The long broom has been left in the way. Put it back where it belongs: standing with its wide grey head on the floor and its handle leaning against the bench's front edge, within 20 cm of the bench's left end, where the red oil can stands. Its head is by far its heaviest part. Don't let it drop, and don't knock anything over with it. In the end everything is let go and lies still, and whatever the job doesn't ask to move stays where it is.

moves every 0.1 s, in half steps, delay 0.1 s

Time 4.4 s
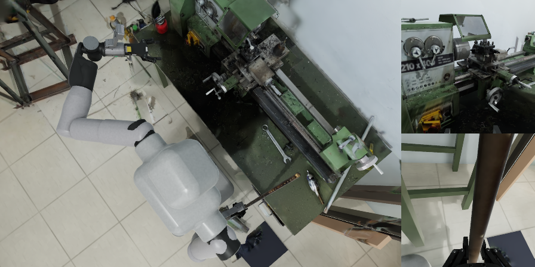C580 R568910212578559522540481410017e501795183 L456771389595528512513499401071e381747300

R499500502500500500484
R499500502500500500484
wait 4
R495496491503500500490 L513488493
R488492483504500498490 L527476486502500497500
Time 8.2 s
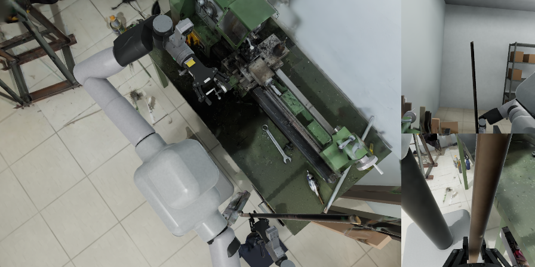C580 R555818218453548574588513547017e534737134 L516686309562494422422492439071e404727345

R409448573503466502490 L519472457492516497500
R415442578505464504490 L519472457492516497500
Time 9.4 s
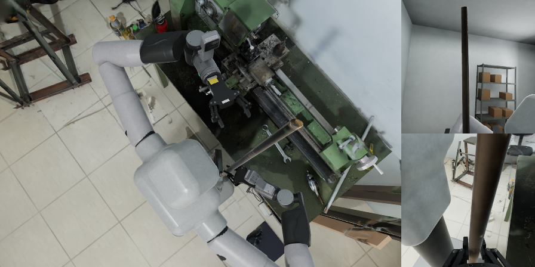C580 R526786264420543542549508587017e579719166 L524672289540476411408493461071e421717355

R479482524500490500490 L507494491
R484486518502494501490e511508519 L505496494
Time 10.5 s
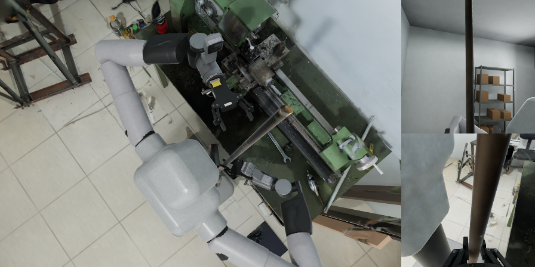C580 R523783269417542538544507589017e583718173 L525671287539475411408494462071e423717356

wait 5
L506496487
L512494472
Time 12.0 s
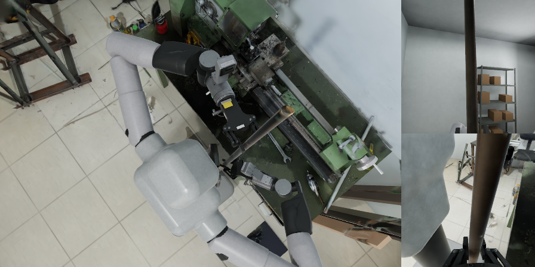C580 R523782269417542538544507589017e583718173 L533667270538475411408495462025e435710358

L500500500500500500476
L502500501500500500483
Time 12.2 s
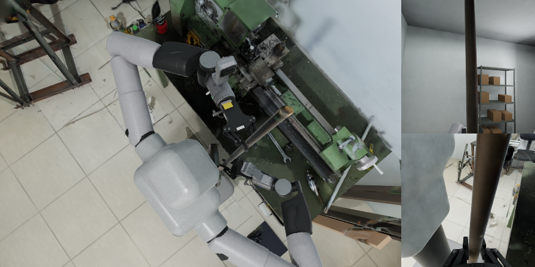C580 R523782269417542537544507589017e583718173 L533667270538475411408495462018e435710358

L502500501500500500483
L502500501500500500483
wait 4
R500502500498500499540
R500502500498500499540
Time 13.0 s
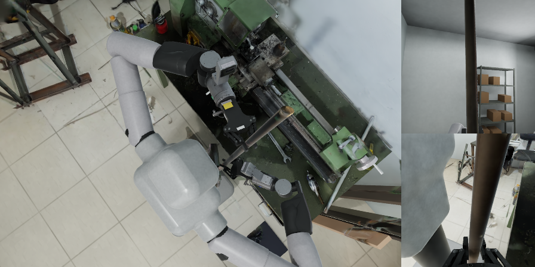C580 R522782269417542538544507589023e583718173 L533667270538475411408495462018e435710358

R501502498500500500536
R503502500500500500516
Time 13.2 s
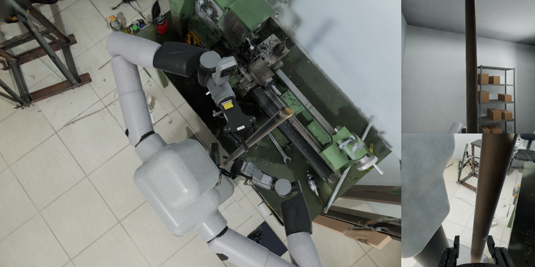C580 R522782269417542537544507590055e583718173 L533667270538475411408495462018e435710358

hold
hold
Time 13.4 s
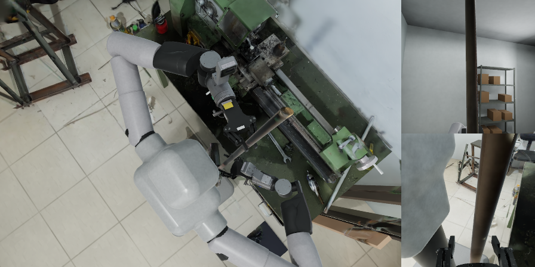C580 R523782269417542538544507589059e583718173 L533667270538475411408495462018e435710358

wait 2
R512500494 L495500506
R522500489 L490500513500498500490
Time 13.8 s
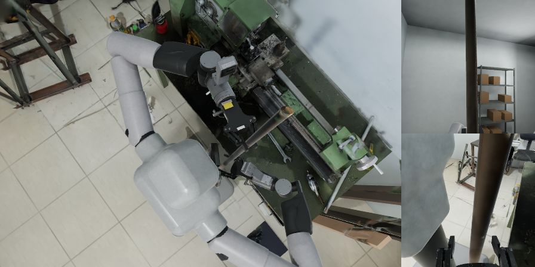C580 R523782268417542537543508590059e583718173 L533667271538475411408495462018e435710358

R540500485 L484502523500494500490
R551500481 L478502531
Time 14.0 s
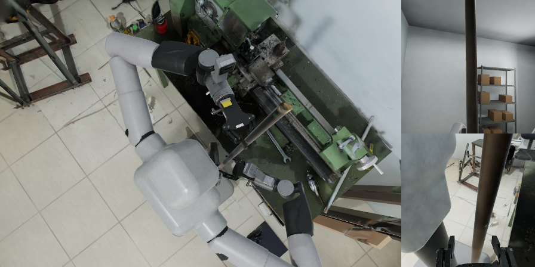C580 R526782266417542536543508590059e582718171 L531667273540475412408494460018e432711358

R562500480 L471502543500492500490
R567498477 L467504551501488498490
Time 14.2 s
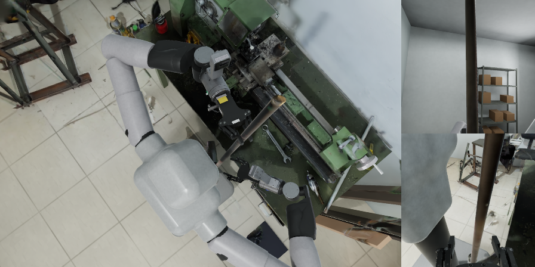C580 R532783264417542536543508590059e581719169 L529667277542475413409494458018e427713357

R563498479 L457504560501488498490
R558498482 L452504567503486500490
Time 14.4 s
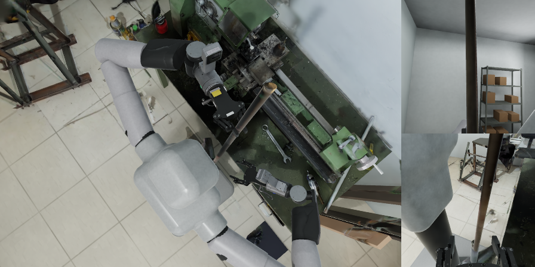C580 R538782261417542536543508590059e580719167 L525668283545475414411494455018e420717354

R545498485 L445506576502482501490
R534498489 L435506581500478500490
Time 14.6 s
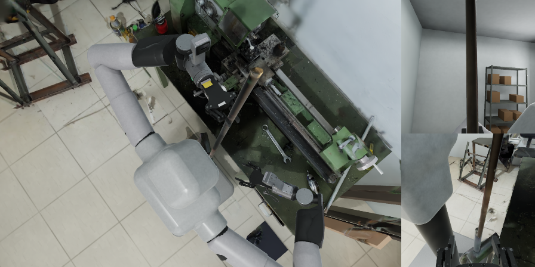C580 R543783259417542537543508590059e580720166 L519669291551476417414493449018e412721351

R518498496 L423506587501474498490
R507498501 L416510587501472498490
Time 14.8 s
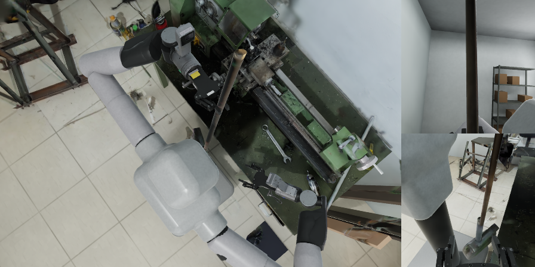C580 R545783259417542537544508590059e579720166 L512670300558477422419493442018e404727344

L410510584501466498490
L405510581501464498490
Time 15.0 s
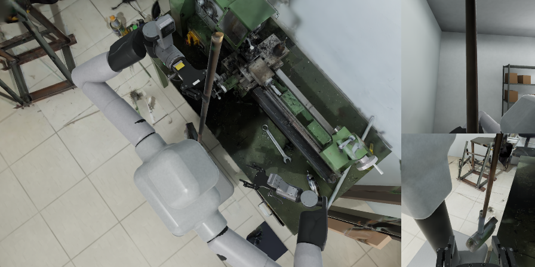C580 R545783259417542537544508589059e579720166 L503671308566477429426493433018e396734336

L398510567501458498490
L396510560501454498490
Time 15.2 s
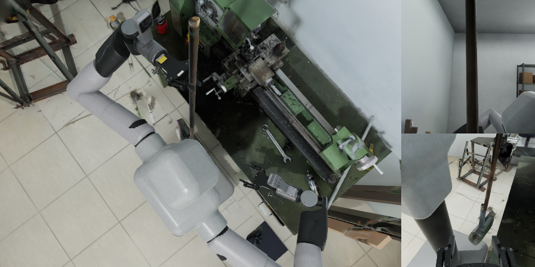C580 R545783259417542537544508589059e579720166 L493673316576477439436493423018e390742326

L400512548501454498490
L408508542502452497490
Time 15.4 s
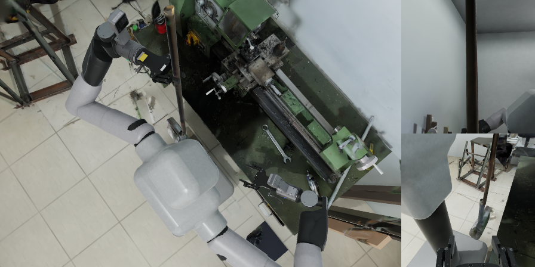C580 R545782259417542537544508589059e579720166 L483674321585478452450493414018e387749316

L419502541504452498490
L430498544503452500490
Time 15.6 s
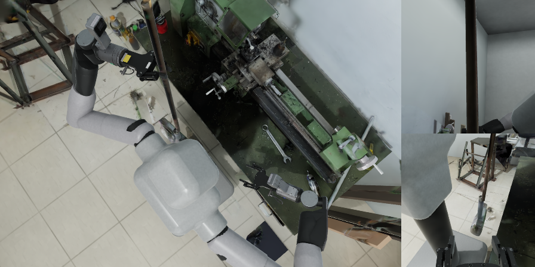C580 R545782259417542537544507589059e579720166 L474675326592478467465495406018e386754308

L442494554501452498490e485500422
L450492563501454498490e483486422
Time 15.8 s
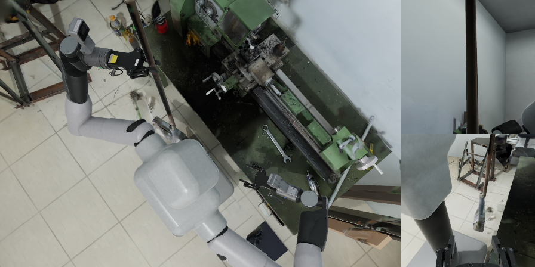C580 R545782259417542537544507589059e579720166 L468674331596477483481495402018e384755300

L460492576502452501490
L464490581500452503490
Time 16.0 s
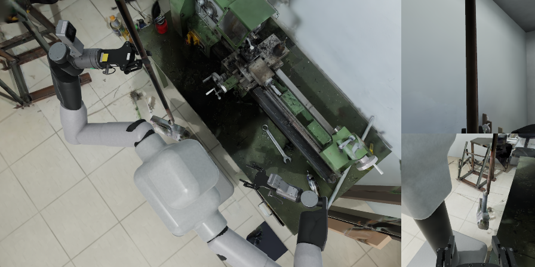C580 R545782259417542537544507589059e579720165 L464673339597477500499496400018e383754294

L466490585502454501490
L468492589502454501490e492478465
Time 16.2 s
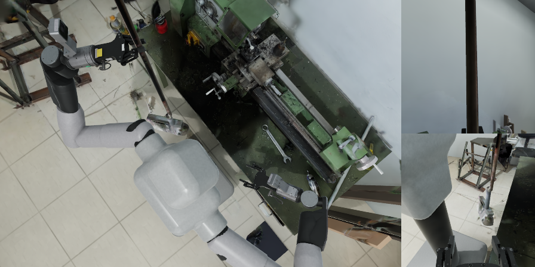C580 R545782259417542537544507589059e579720165 L460672348596478517516496401018e382753291

L466498591500454500490e492480465
L464508594499454502490
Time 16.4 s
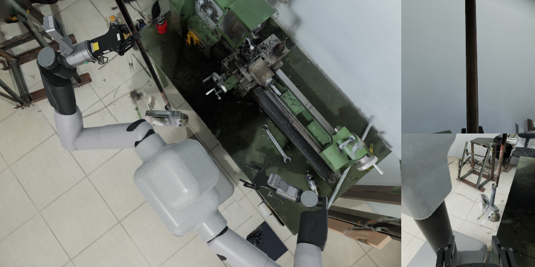C580 R545782259417542537544507589059e579720165 L456671358592477533533496406018e382751288

L457522593500456503490
L448528591502456501490
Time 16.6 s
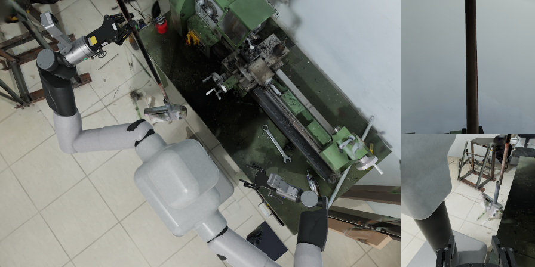C580 R545782259417542537544507589059e579720165 L451673368585478548549497413018e382751286

L437542586502456501490
Re502490504 L429552576502460501490
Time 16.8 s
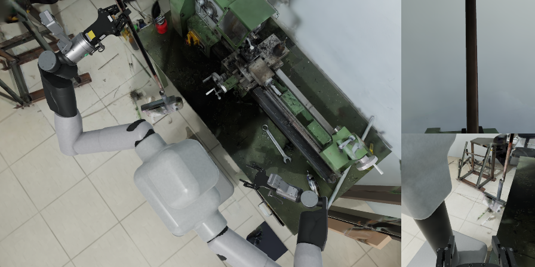C580 R545782259417542537544507589059e579719166 L445676377576478561563498422018e382752284

Re502490504 L422562569500462500490
L422568563500462500490
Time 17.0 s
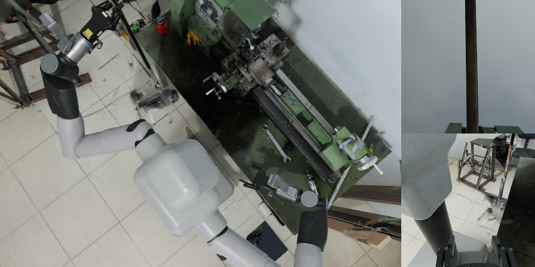C580 R545782259417542537544507589059e579719166 L436682385566478572573498432018e384755280

L422574556500464500490
L426578548500466500490
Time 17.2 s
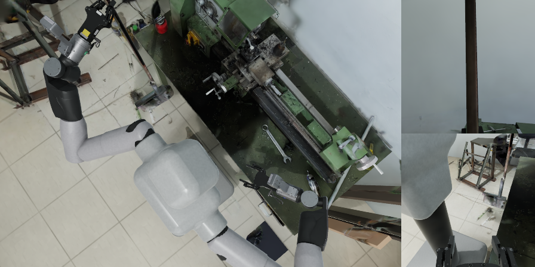C580 R545782259417542537544507589059e579719166 L427690391555478580582499443018e386758277

L427584544500466500490
L429588541499468502490
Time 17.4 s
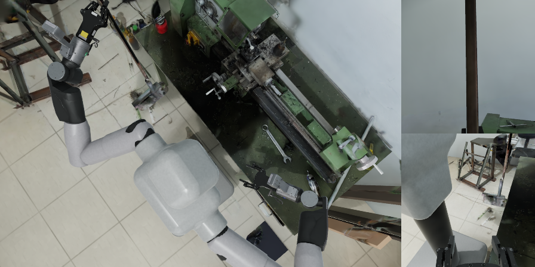C580 R545782259417542537544508589059e579719166 L419699397544478587589499455018e388761273

L436592536500466500490
L440598534500464500490
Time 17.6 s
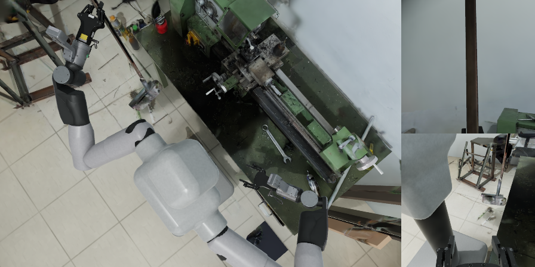C580 R545782259417542537544508589059e579719166 L410708401532479592595500467018e392765270

L455604528500464500490
L463610527500464500490
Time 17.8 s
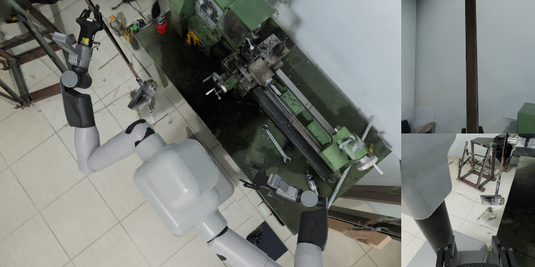C580 R545782259417542537544507589059e579719166 L405716403522479595598501478018e394768268

L485612522500462500490
L499614517503458500490
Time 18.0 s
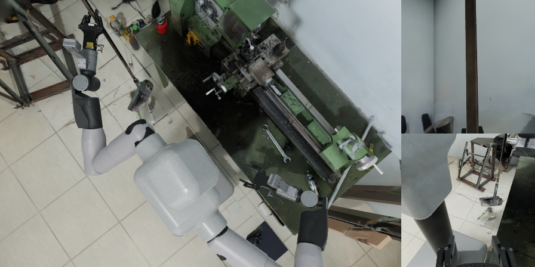C580 R545782259417542537544507589059e579719166 L400728406507479598600502494018e399772267

L519612508503460500490
L527608501501462498490e546542506
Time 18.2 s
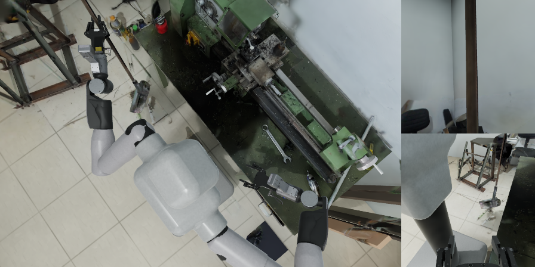C580 R545782259417542537544507589059e579719166 L399743407486478596599503515018e405779266

L531604494502462497490e545538510
L531604486501460498490
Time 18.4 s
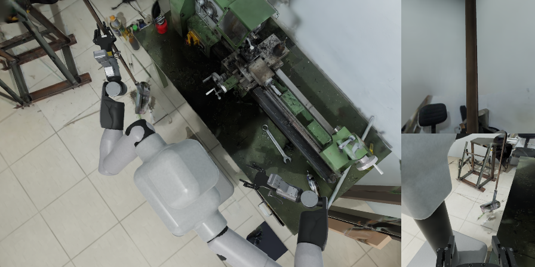C580 R545782259417542537544507589059e579719166 L400754406471477593595503531018e410783267

L521596476501462498490
L514588470502464497490
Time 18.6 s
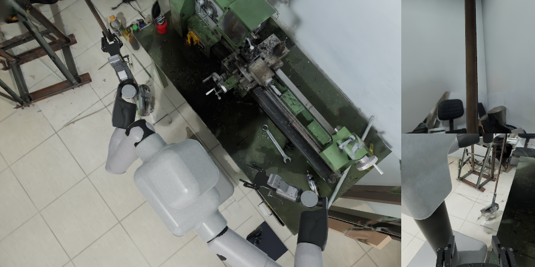C580 R545782259417542537544507589059e579719166 L401764404457477587589503545018e417787268

L501572467504470498490e520514513
L493560467503474500490e497502513
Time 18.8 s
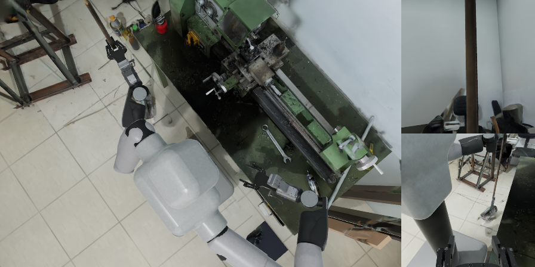C580 R545782259417542537544507589059e579719166 L400771400447477582584502554018e420790269

L491538473503482502490
L489528476502486501490
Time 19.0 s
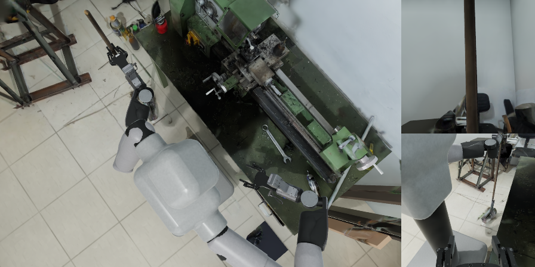C580 R545782259417542537544507589059e579719166 L398778396439477576578501563018e421790270

L491514483502490501490e487496507
L496508489502494501490e476492511
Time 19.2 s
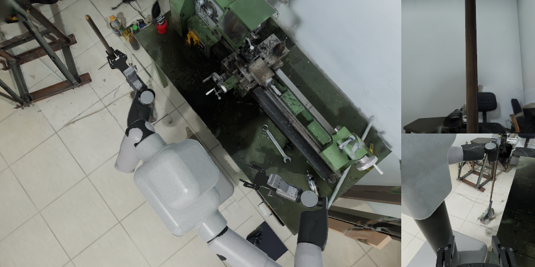C580 R545782259417542537544507589059e579719166 L396782393435477572574501567018e420790270

L503494500
L504490501
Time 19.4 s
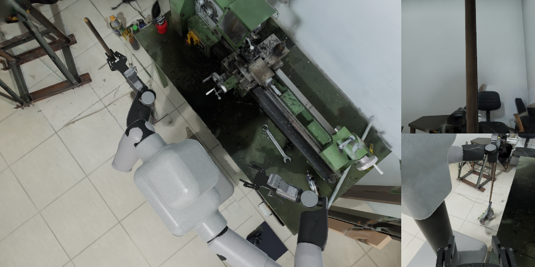C580 R545782259417542537544507589059e579719166 L396782393434477572574501568018e419789271

L506490502
L506490502
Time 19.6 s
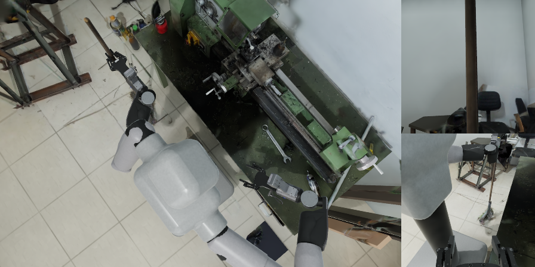C580 R545782259417542537544507589059e579719166 L396782393435477572574501568018e418789271

L506490502
L506490502
L506490502
L503494502
